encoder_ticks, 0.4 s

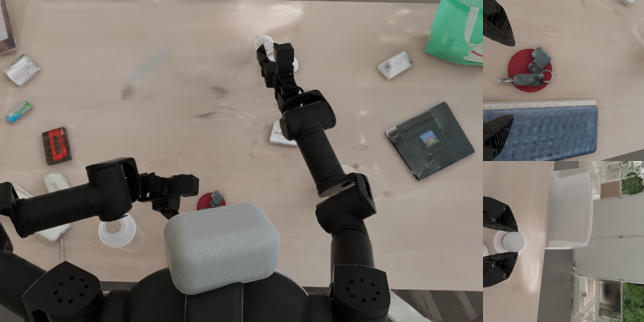R joints -51 -10 38 -51 -37 18 -10, 790 -108 170, 91 18 -36, 19 -98 -1, 28. L joints -59 63 -84 -131 35 48 -29, 306 95 72, 0 -50 -87, -100 0 0, 92. Camera 11 -37 1274, 34 0 -94, 2 -100 0
1464,1936,2478,1465,1629,2250,1939,28,1380,2768,1091,560,2450,2592,1718,92

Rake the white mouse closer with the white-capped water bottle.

1460,1953,2488,1529,1638,2204,1959,0,1380,2768,1091,560,2450,2592,1718,92
